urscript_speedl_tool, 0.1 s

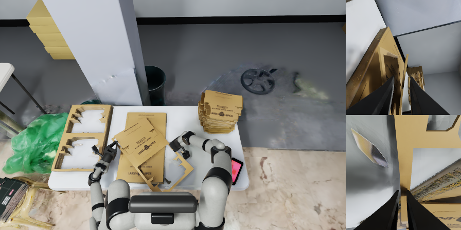R -20 1229 526, -42 89 16, -71 -21 -67, 11. L -372 1135 510, 30 9 95, 28 -96 0, 24. Camera 1260, -1 85 53, 100 1 0

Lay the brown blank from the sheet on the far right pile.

speedl(in_tool([0.000, 0.000, 0.000, 0.00, 0.00, 0.00]), a=5) # right
rq_move(255) # right
speedl(in_tool([0.001, 0.000, 0.060, 0.00, 0.00, 0.00]), a=5) # left
rq_move(188) # left
